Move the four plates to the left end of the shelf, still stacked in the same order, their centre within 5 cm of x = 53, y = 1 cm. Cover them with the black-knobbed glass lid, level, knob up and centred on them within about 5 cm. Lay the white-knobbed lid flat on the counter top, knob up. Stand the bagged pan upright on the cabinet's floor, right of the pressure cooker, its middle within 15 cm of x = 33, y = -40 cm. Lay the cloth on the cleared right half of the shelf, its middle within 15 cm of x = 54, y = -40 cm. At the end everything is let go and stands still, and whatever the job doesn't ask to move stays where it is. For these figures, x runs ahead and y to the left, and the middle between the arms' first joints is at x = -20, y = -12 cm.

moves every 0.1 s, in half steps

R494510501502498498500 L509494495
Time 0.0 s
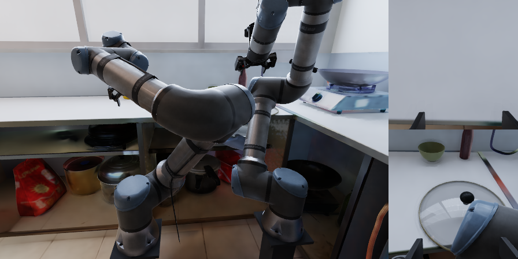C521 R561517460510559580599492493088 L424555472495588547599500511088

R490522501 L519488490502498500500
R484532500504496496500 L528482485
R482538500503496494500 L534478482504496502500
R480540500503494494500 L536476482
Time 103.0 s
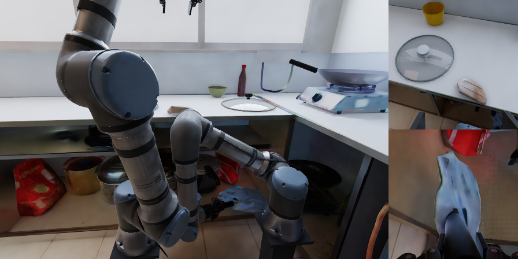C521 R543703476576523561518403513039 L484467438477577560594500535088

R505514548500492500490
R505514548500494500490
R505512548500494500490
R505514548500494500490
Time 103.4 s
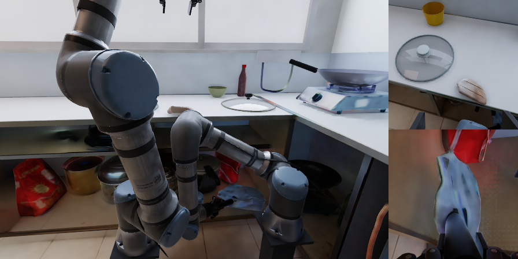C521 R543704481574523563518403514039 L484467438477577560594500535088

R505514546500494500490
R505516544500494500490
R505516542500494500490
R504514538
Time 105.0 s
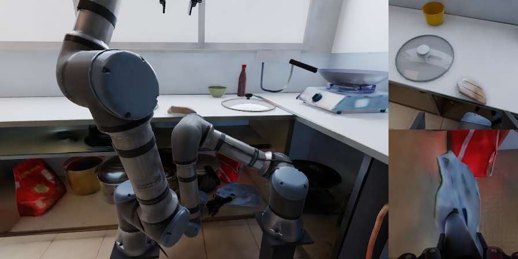C521 R545710493571523567518403515039 L484467438477577560594500535088

R500510502
R500510502
R500510502
R500510500
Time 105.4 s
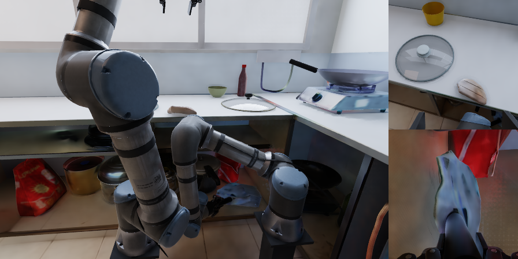C521 R545712493571523567517403515039 L484467438477577560594500535088

R500510500
R500510500
R500510500
R500510500
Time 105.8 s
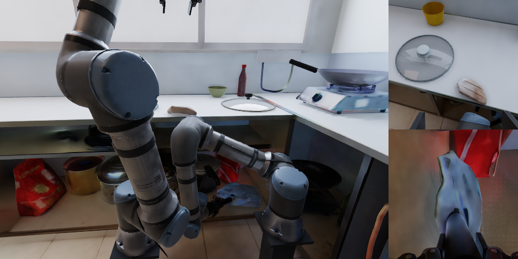C521 R545712493571523567517403515039 L484467438477577560594500535088

R500510500
R500510500
R500508500
R500506500
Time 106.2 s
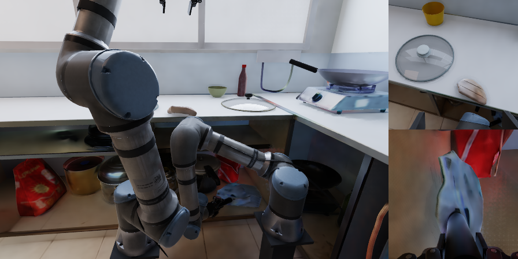C521 R545714493571523567517403515039 L484467438477577560594500535088

hold
hold
hold
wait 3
R500498500500500500521
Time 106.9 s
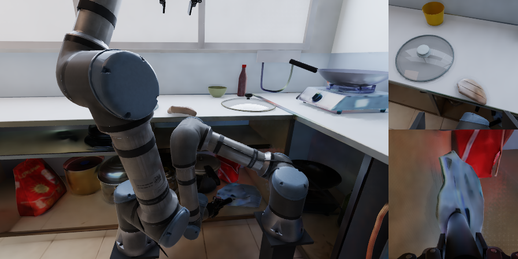C521 R545714493571523567517403515039 L484467438477577560594500535088

R500498500500498500521
R500498500500498498521
R500498500500500500521
R500498500500500500517
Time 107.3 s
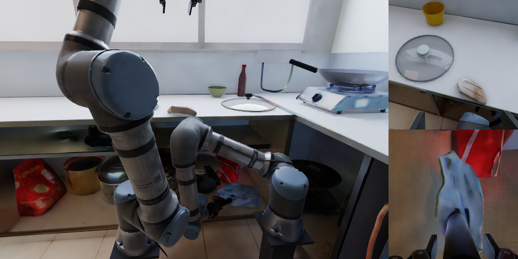C521 R545714493571523567517403515059 L484467438477577560594500535088

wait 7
R491498493
R482494486
R475492477
R469488471
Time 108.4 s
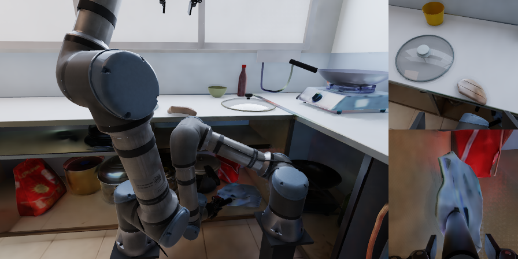C521 R543713492571523567517403515060 L484467438477577560594500535088

R466488470
R464486468
R464486468
R466486470
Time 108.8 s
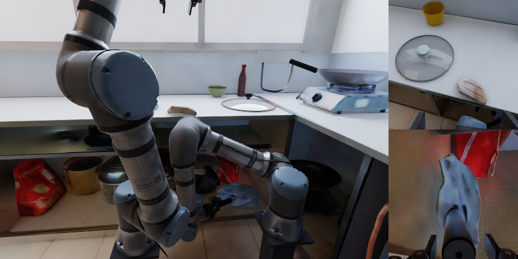C521 R540712488571523567517403515060 L484467438477577560594500535088

R458468467500494500500
R447450462500490500500
R453426475498482500500
R461408490498476502500
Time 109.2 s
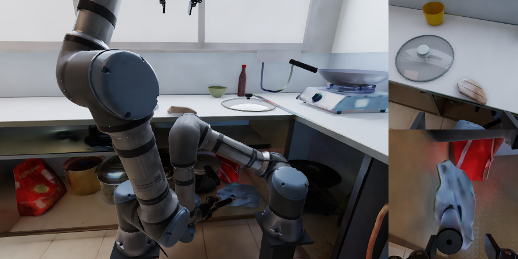C521 R534706484568523569517403516060 L484467438477577560594500535088

R473396507496472502500
R480390518496468502500
R485386526496468502500
R487384530494466503500
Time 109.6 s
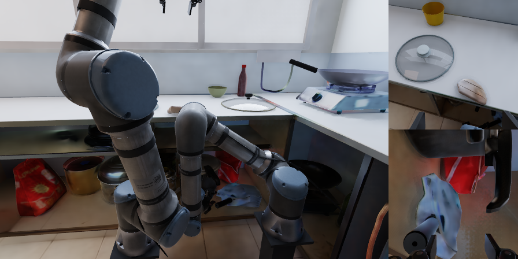C521 R531693486559525577516403519060 L484467438477577560594500535088

R488384532494466503500
R488384532494466503500
R488384534496466502500
R490384533496466502500
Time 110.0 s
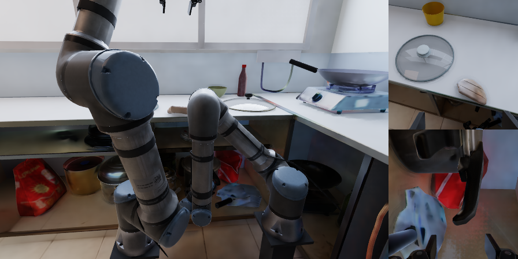C521 R530679490548527584514404524060 L484467438477577560594500535088

R490384535496466502500
R490384535496466502500
R492384537496466502500
R492384537496466502500
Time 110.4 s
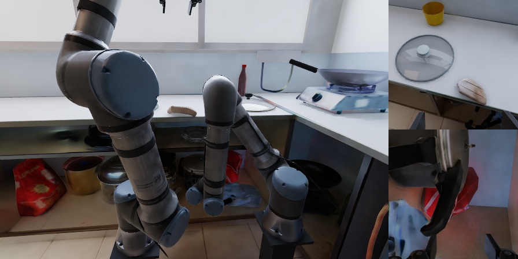C521 R528666494535530589511405527060 L484467438477577560594500535088

R492382537496466500500
R492382537496466500500
R492382539496466500493
R494382539496466500493
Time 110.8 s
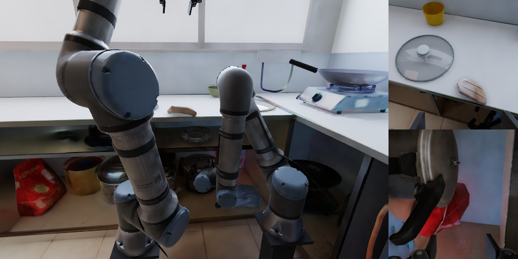C521 R527654498523532592508405531060 L484467438477577560594500535088

R494382539496466500486
R494380539498466500486
R496380539498466500484
R496380539498466500484
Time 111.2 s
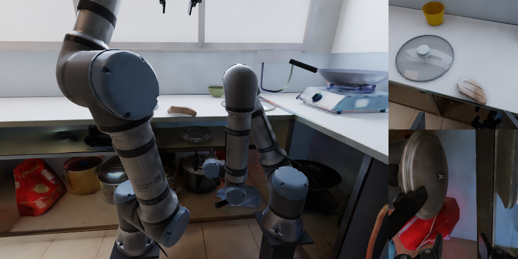C521 R526638503508534594503406534046 L484467438477577560594500535088

R497382541496466500481
R495382541496466500482
R495382541496466500479
R492382539498466500481
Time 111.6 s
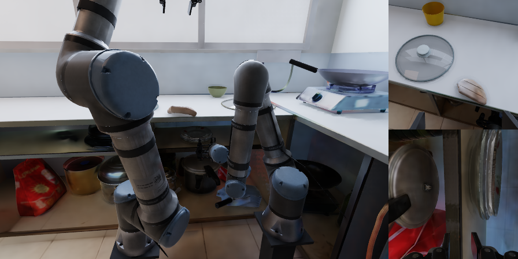C521 R526626507497536593499407536029 L484467438477577560594500535088

R493408531500474500489
R496436521500482500490
R497462512500488500500
R499480506500494500500
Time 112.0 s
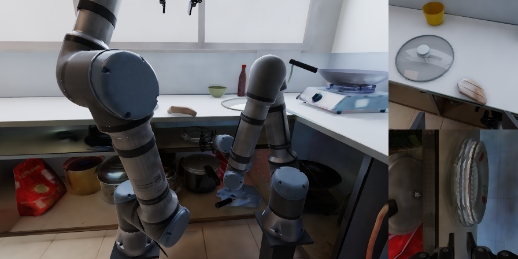C521 R525616510487537592495407537018 L484467438477577560594500535088

R498490502
R500496502
hold
hold
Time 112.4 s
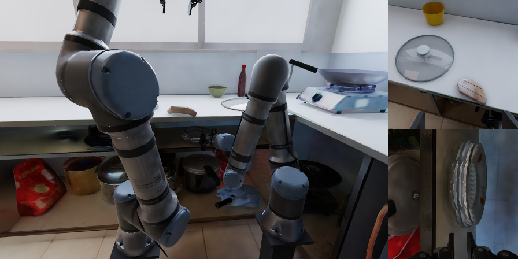C521 R525615511486537592495407536018 L484467438477577560594500535088

hold
hold
hold
R505506509500504500500
R510508521500506500500
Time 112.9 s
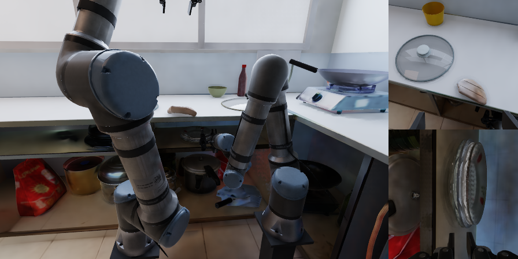C521 R525615511486537592495407536018 L484467438477577560594500535088

R516510530500508500500
R518512536500510500500
R519514540500510500500
R521514542500512500500
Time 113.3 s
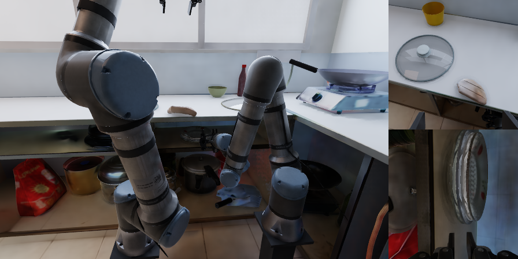C521 R527616515490537592496407537018 L484467438477577560594500535088

R521514542500512500500
R521514540500510500500
R519512540500510500500
R519512540500510500500
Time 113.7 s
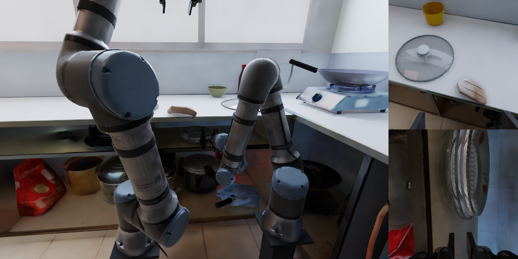C521 R529618520494537593498407537018 L484467438477577560594500535088

R519512542500510500500
R519514542500510500500
R519514544500510500500
R519514544500510500500
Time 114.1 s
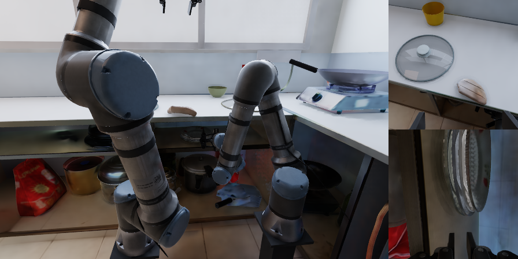C521 R532620525498537593500407537018 L484467438477577560594500535088

R519514544500510498500
R519512540500510498500
R515510541500508498500
R513510543
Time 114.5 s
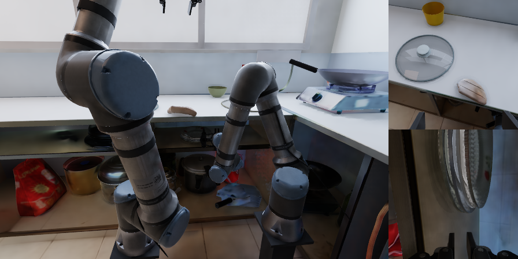C521 R534621530502537593501407537018 L484467438477577560594500535088

R509510545
R507508547500504500500
R507508547
R507506547
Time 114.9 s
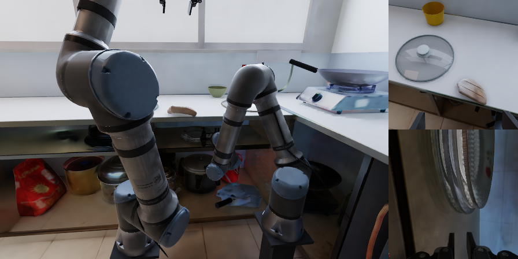C521 R535622536504537593501407537018 L484467438477577560594500535088

R507506547500504500500
R505506544
R501506544
R497506545
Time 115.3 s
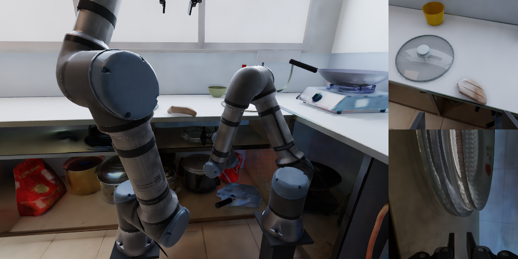C521 R536623541505536593502407536018 L484467438477577560594500535088

R493506545
R489504546
R487504548
R487504548
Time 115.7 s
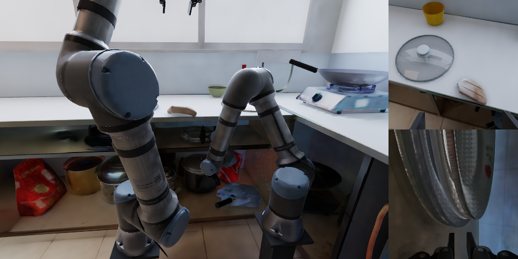C521 R534623547505536593502407536018 L484467438477577560594500535088

R488504540
R481502530
R472502523
R462502516
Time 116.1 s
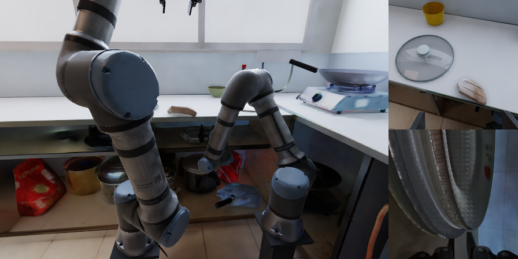C521 R533624551506536593502407536018 L484467438477577560594500535088

R455500513
R453500511
R455500511
R457500509
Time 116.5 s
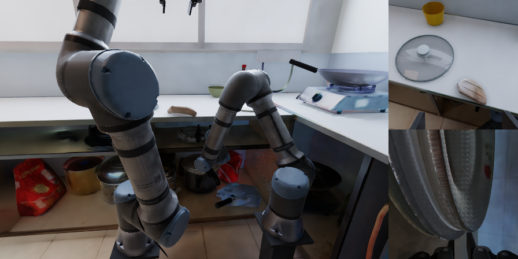C521 R528624552506536593502407536018 L484467438477577560594500535088

R466500506
R470502505
R472502505
R472502505
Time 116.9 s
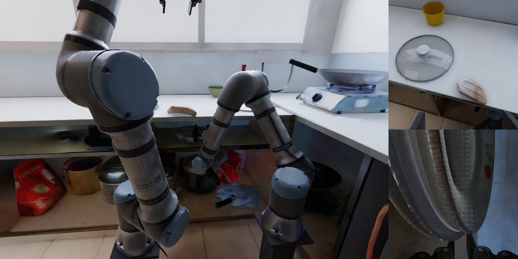C521 R524624553506536593502407536018 L484467438477577560594500535088

R472500505
R472500505
R474500505
R476500505
